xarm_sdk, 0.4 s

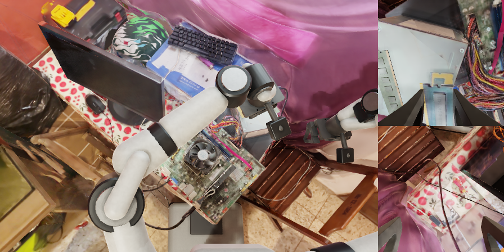R 371 -317 347, -11 17 -98, -14 97 18, 75. L 394 -65 540, 0 -6 -100, -43 90 -5, 27. Camera 138 97 1198, 30 1 -95, 1 -100 -1
right.set_servo_cartesian([370.6, -317.3, 346.6, 169.4, -4.8, -170.9])
right.set_gripper_position(705)
left.set_servo_cartesian([394.0, -65.2, 540.4, -177.1, -1.3, -154.4])
left.set_gripper_position(251)

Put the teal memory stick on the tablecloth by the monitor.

right.set_servo_cartesian([397.0, -286.1, 318.7, 180.5, -9.2, -176.1])
right.set_gripper_position(427)
left.set_servo_cartesian([396.4, 49.1, 547.0, -174.4, -3.0, -147.9])
left.set_gripper_position(177)
